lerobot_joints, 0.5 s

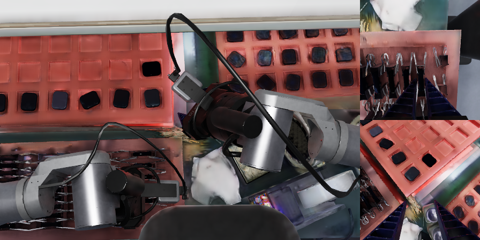R joints -54 -50 55 -124 -47 67 -61, 369 -14 113, 37 47 -80, 78 -62 0, 53. L joints -35 52 -57 -138 51 85 96, 173 89 35, -5 -26 -96, -100 -1 5, 17. Camera 142 9 1062, 20 0 -98, -2 -100 0
{"right_j1.pos": -54.0, "right_j2.pos": -49.5, "right_j3.pos": 55.1, "right_j4.pos": -123.9, "right_j5.pos": -47.2, "right_j6.pos": 66.8, "right_j7.pos": -60.5, "right_grip.pos": 52, "left_j1.pos": -34.6, "left_j2.pos": 51.7, "left_j3.pos": -56.9, "left_j4.pos": -137.8, "left_j5.pos": 51.1, "left_j6.pos": 85.3, "left_j7.pos": 96.3, "left_grip.pos": 17}

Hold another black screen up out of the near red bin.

{"right_j1.pos": -53.3, "right_j2.pos": -51.1, "right_j3.pos": 55.1, "right_j4.pos": -124.6, "right_j5.pos": -48.6, "right_j6.pos": 64.3, "right_j7.pos": -63.1, "right_grip.pos": 35, "left_j1.pos": -34.3, "left_j2.pos": 51.3, "left_j3.pos": -57.4, "left_j4.pos": -137.9, "left_j5.pos": 49.8, "left_j6.pos": 85.5, "left_j7.pos": 96.1, "left_grip.pos": 0}
